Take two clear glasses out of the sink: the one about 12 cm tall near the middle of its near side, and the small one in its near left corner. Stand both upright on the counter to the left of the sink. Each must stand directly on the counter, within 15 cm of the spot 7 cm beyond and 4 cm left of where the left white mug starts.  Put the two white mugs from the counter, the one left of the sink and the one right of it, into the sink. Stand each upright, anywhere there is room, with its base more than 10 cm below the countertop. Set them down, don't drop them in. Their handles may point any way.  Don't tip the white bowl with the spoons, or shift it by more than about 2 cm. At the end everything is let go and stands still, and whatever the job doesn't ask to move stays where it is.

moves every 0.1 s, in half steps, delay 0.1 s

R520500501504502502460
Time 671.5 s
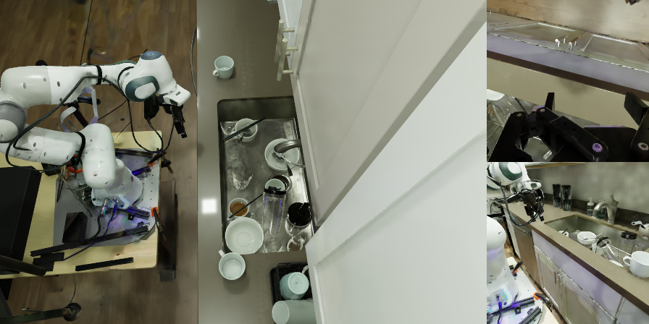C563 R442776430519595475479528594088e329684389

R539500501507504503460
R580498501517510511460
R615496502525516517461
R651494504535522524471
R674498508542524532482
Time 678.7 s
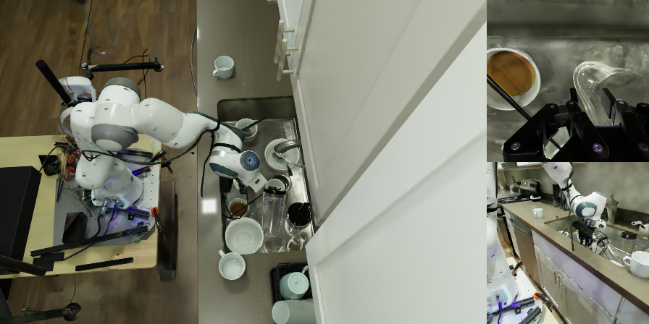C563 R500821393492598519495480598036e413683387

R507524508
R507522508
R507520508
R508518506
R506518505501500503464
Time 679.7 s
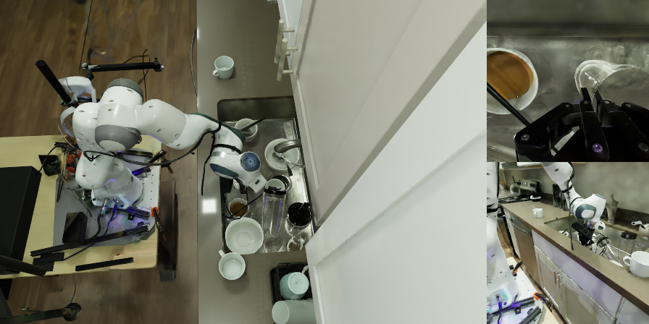C563 R500824393492598520495480598008e414684387

R505512503499500502492
R505512503499500502492
R504512502
R502510501
R498510499
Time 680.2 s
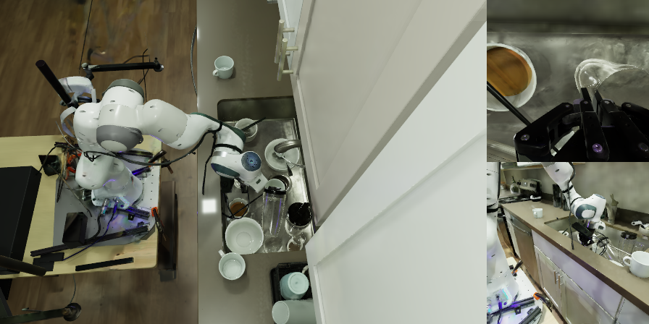C563 R501824394492598520494480598008e415685387

R496510498
R496510498
R496510498
R496510498
R495510497
R495510497
R495510497
R495510497
R495510497
R495510497
R495510497
R495510497
R495510497
R495510497
R495488497
R495468497
R495424502499502502492
R496382505499504502492
R496332522500512500492
R496294536498520499492
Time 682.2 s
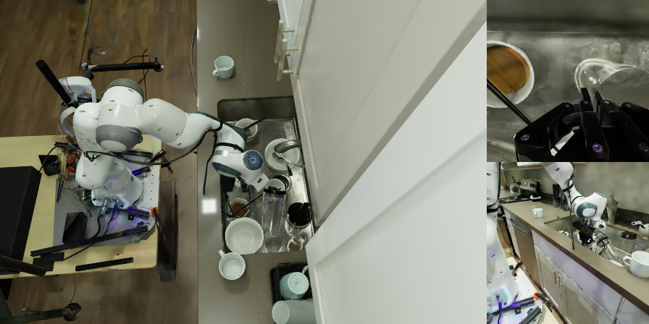C563 R502820395491597520495479598008e413684387

R492286567497526496492
R487294591495530496492
R482326620495534497492
R481356640495536497492
R482390651495538497492
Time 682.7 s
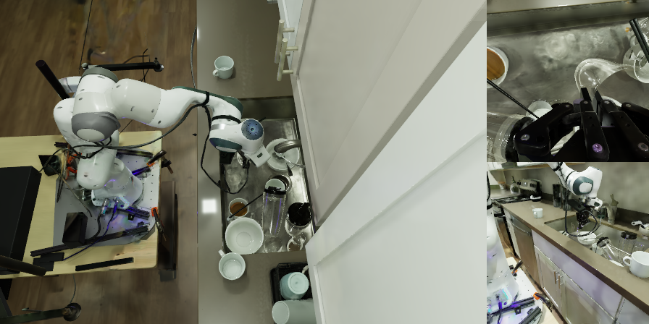C563 R505791411496598522509479597008e399677391

R487414656495540497492
R491432656495542497492
R500440656495544496492
R507444656495544493492
R513448657495544493492
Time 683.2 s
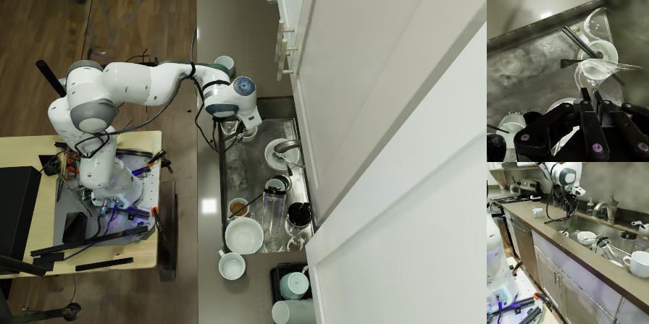C563 R502781444501598521531480593008e395676397

R518452660495542493492
R523454664496542494492
R526454666496540494492
R530452668497540492492
R531452666499536493492
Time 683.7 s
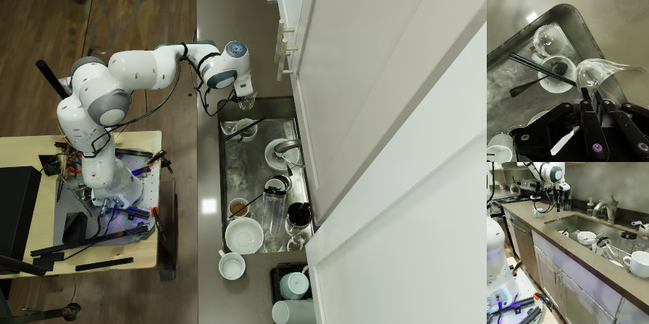C563 R502777476507598518551481584008e400679404

R531450666498534495492
R531452648498526495492
R529452632497518496492
R527456604496512498492
R528460585496510498492
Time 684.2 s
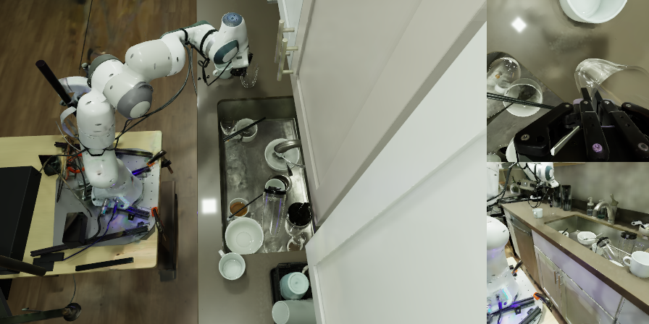C563 R503774507512598517562480576008e410686414

R527474555496508498492
R525486536497508496492
R520492514497506496492
R518494500497506496492
R517488493497506496492
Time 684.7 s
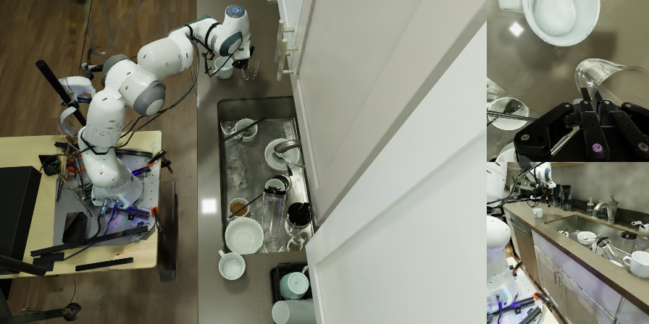C563 R505777518511598517563480575008e417693420

R512492488497506496492
R512496488495506496492
R511498487495506496492
R511502487495506496492
R511504487495506496492
R511504487497506496492
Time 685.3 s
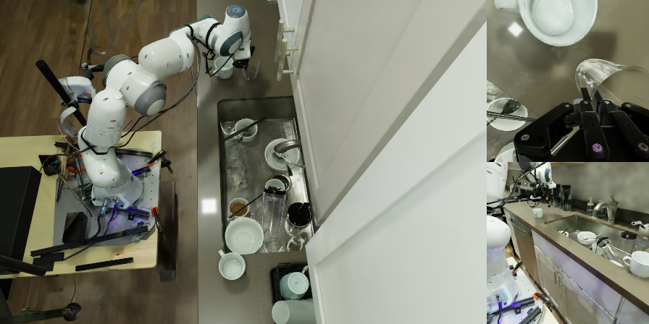C563 R505777519511598517563480575008e417693421

R511504487497506496492
R511504487497506496492
R509504486495506496492
R509504486495506497492
R508504484495504497492
R507504486496504498492
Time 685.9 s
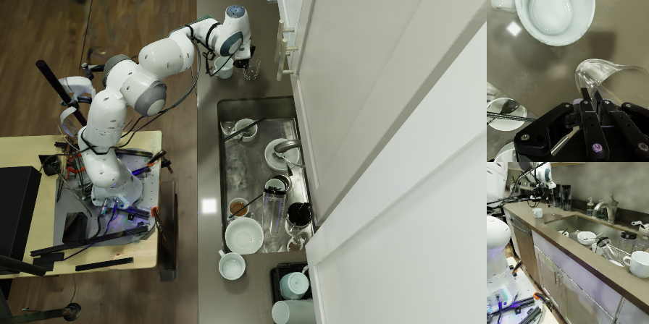C563 R506777519512598517563479574008e417693421

R507504486
R505504485
R504504487
R501504489
R497504492
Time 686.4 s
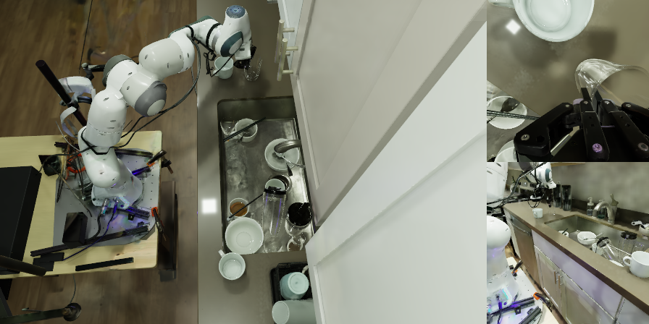C563 R507778518513598516564479574008e417693421

R497502492
R496502494
R496502494
R496502494
R496502494
R496502494
R496502494
R496502494
R496502494
R496502494497500501522
R496502494497500501522
R496502494497500501521
R496492500500500500511
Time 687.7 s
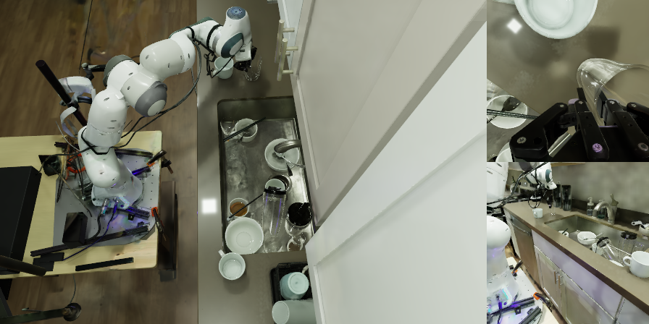C563 R507780517513598515565481574023e418694421

R494478504
R494474504
R495474502
R496480500
R496488498
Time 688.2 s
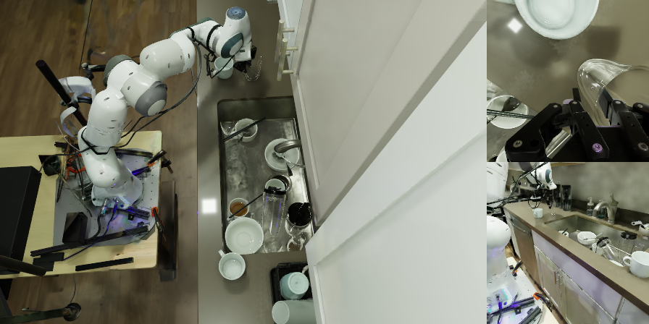C563 R507779517513598515565480574030e417694421

R496498498
R495504497
R495506497
R496486500
R496464503
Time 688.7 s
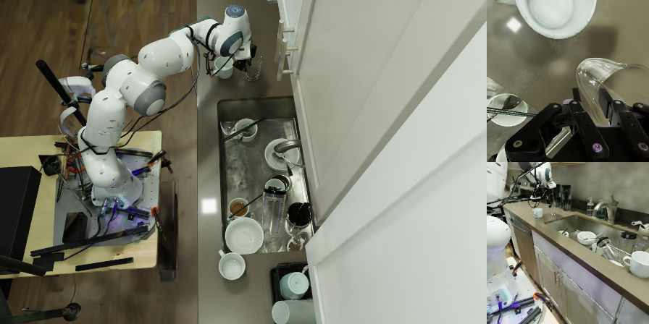C563 R507777517514598515565480574030e417693421

R491444509499494502500
R488426516497488501500
R479428525495470502500
R474438530493452501500
R471454533488438501506
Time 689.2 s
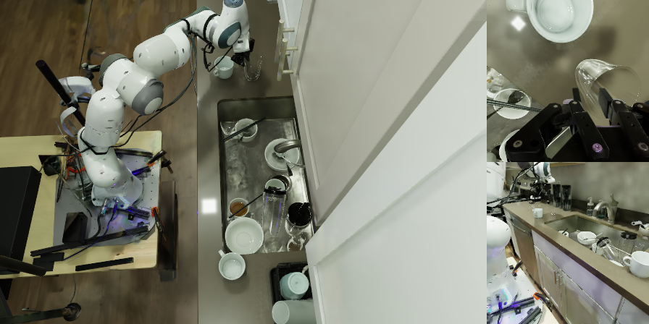C563 R504768518512598513560482578030e415692421

R473468533486430502506
R474480536486424502505
R476492540486422502500
R481504540487422500500
R483510540485422499500
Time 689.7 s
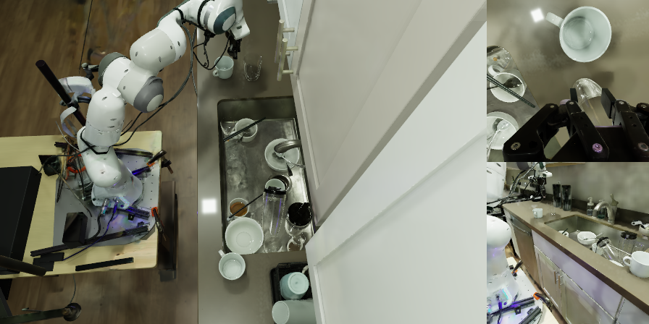C563 R494761522506600507524492597036e414693423

R483512540485422499500
R483512540484422501500
R480512541486422502500
R480512541486422502500
R480512541488428503500
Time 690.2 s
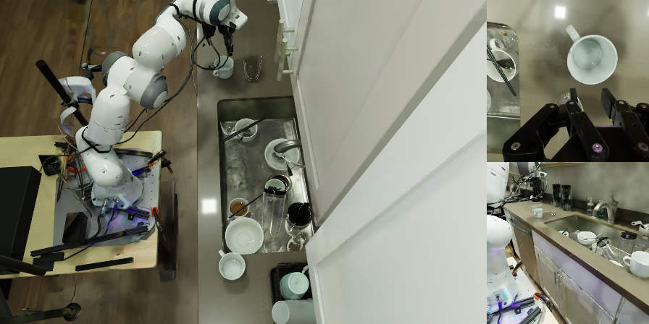C563 R486763527504600498478503598036e415697429

R480512541488434501500
R471516546493450501500
R462520551496464500500
R461536548497478501500
R465548545500484500500
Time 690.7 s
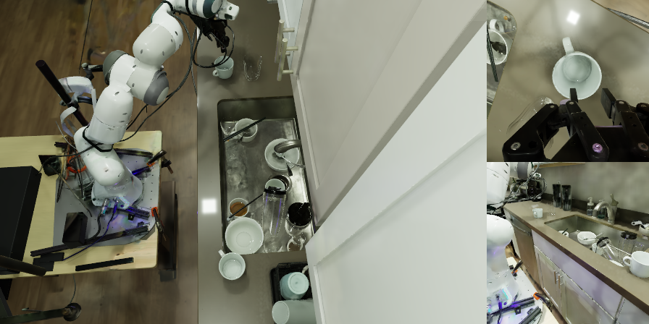C563 R476764533504600493449509586036e414700434

R483558532500490500500
R499562520501494498500
R513556515
R519548511
R520532510
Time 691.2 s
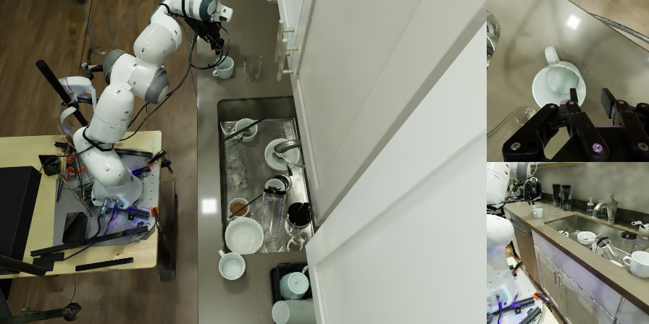C563 R470772537503600491445510583036e414701436

R521520508506498496500
R522514509506500496500
R521510508
R519510507
R519510507
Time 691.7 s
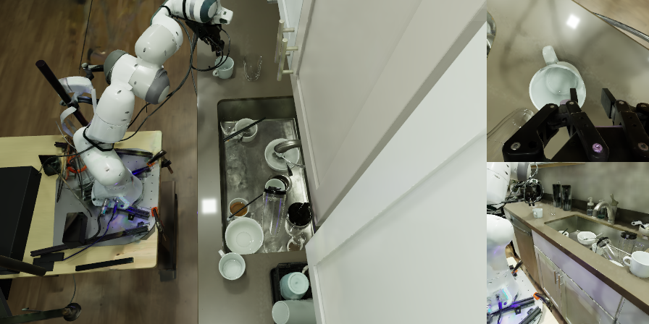C563 R471775537504600491445509583036e414702436

R515508505
R510506503
R505504504
hold
R498500504
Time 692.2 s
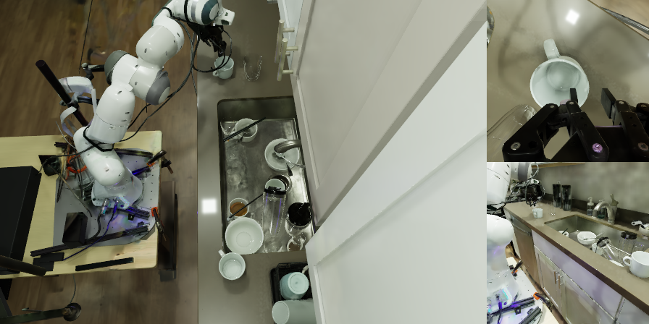C563 R473776537505600493445509583036e415702436

hold
hold
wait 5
R502516501
R504534502
R504548500
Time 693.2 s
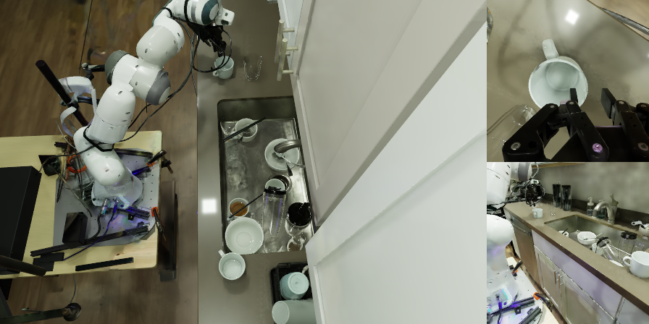C563 R473776538505600493445508583036e415702436

R505556498
R504552495
R503544495
R503532495
R501524494
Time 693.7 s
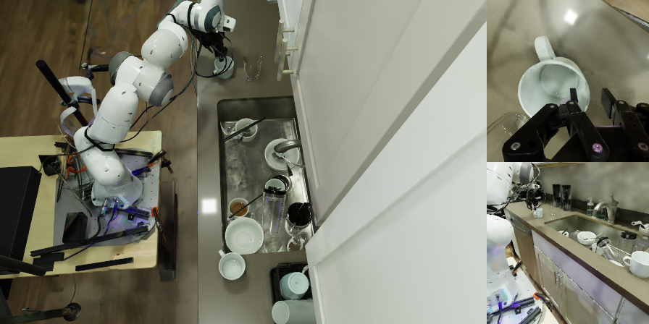C563 R474786539504600494444507583036e417704436

R501518494
R502516492
R503512493
R503510493
R503508493
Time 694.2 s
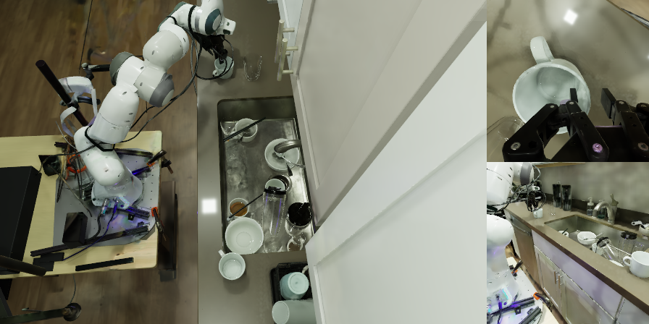C563 R474789539504600494444507583036e418705437

R503508493
R503506493496502498464
R503504493496502498464
R503504493498502499467
R503502493499502497478
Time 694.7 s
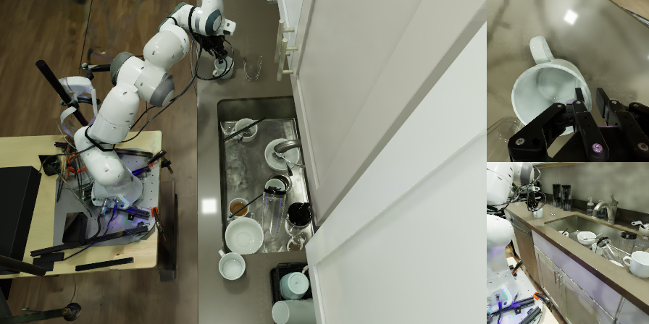C563 R474789538504600494444507583018e418705437

R503502495499500497488
R500502496498500499492
R500502496498500499493
R500502496498500499493
R500502496
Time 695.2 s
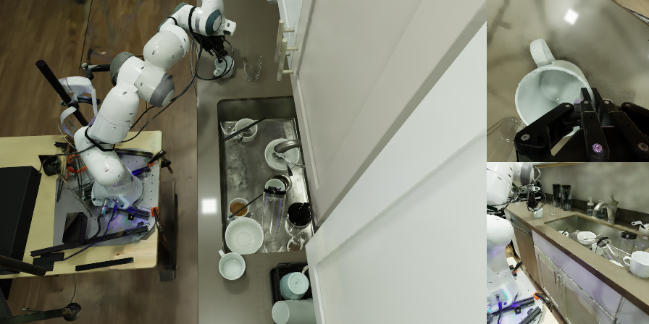C563 R474789538504600493445508583008e418705437

R500502496
R497502496
R497502496
R497502496
R497502496
R496502498
R496502498
R496502498
R496502498
R496502498
R496502500
R496502500
R496502500
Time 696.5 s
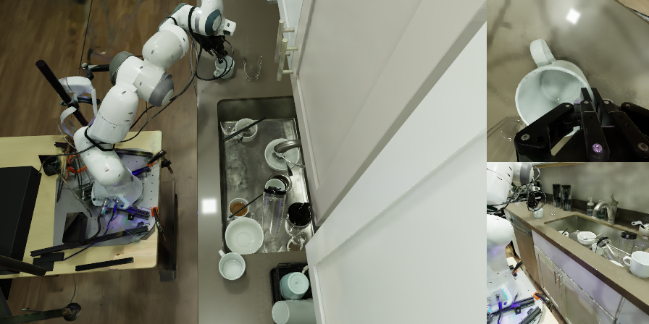C563 R475789538505600493445509583008e417705437

R496502500
R496502500
R497502501
R498480499
R499460497
R507436477500502500493
R516412454500504500493
R536412411498508499493
R550418373498512499493
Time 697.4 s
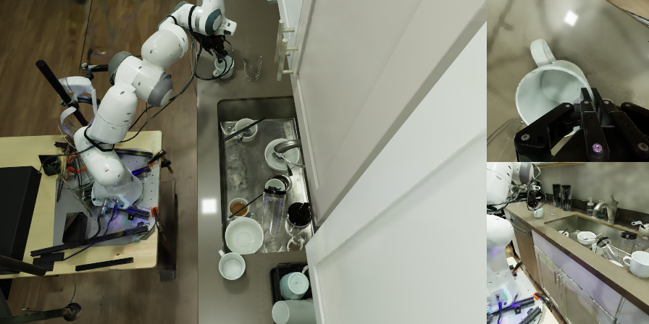C563 R475786535503600493447507585008e417702434

R560438340498518499493
R562454321496522498493
R564464318499524497493
R559468322499526497493
R557466328500526496493
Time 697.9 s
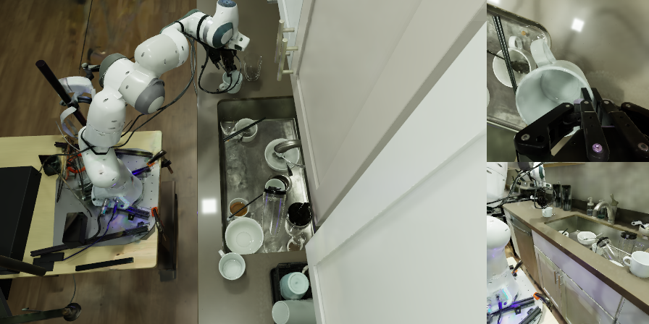C563 R487782506498600491462508592008e415692420

R557464332500528496493
R557464336500528496493
R558464339500528496493
R558474344500528496493
R561482347500528496493
